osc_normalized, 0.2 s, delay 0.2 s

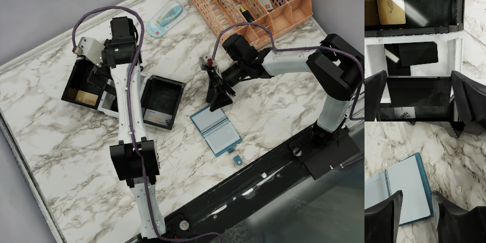R 285 -63 36, 1 91 -42, 82 -25 -51, 41. L 474 163 140, 41 35 -84, 64 -77 -1, 85. Camera 49 195 1062, 22 -14 -97, -53 -85 0

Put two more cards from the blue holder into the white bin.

[-0.053, -0.021, 0.027, -0.036, -0.079, 0.075, -0.61, -0.006, 0.007, -0.196, 0.004, 0.017, 0.005, -0.80]
